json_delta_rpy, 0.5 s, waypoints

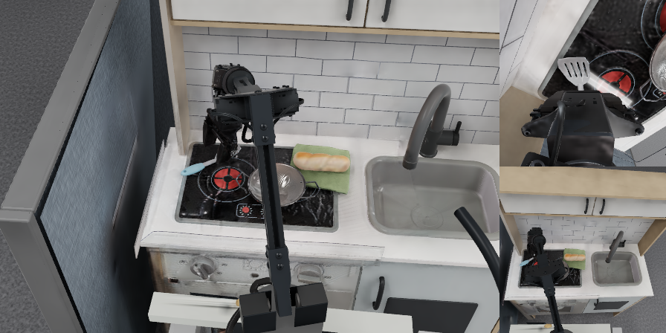R 370 149 101, -14 19 -97, -81 -59 0, 47. Camera -405 -10 900, 68 9 -73, 12 -99 -1

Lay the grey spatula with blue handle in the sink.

{"arm": {"position": {"x": -2.7, "y": 4.0, "z": -0.9}, "rotation": {"roll": 0.3, "pitch": 0.8, "yaw": 0.8}}}
